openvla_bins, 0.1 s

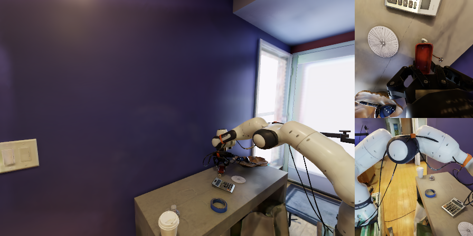R 378 434 1231, 4 99 13, -93 -1 37, 51. Camera 636, -1 -99 -13

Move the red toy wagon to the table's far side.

128 128 128 128 128 128 33
